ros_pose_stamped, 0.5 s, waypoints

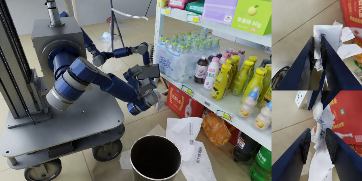R 496 35 266, 65 21 -73, 75 -33 58, 26. L 512 92 275, 10 -19 -98, 90 -40 17, 10. Camera 6 -865 998, 31 76 -56, 93 -38 0
right_pose: {position: {x: 0.4956, y: 0.0354, z: 0.2662}, orientation: {x: 0.738, y: 0.564, z: 0.349, w: 0.124}}
right_gripper: {position: 0.0261}
left_pose: {position: {x: 0.5118, y: 0.0916, z: 0.2752}, orientation: {x: 0.837, y: 0.537, z: -0.007, w: 0.108}}
left_gripper: {position: 0.0099}

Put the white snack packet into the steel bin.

right_pose: {position: {x: 0.4946, y: 0.0367, z: 0.2662}, orientation: {x: 0.739, y: 0.563, z: 0.348, w: 0.125}}
right_gripper: {position: 0.0000}
left_pose: {position: {x: 0.5094, y: 0.0907, z: 0.2737}, orientation: {x: 0.841, y: 0.529, z: -0.011, w: 0.111}}
left_gripper: {position: 0.0000}
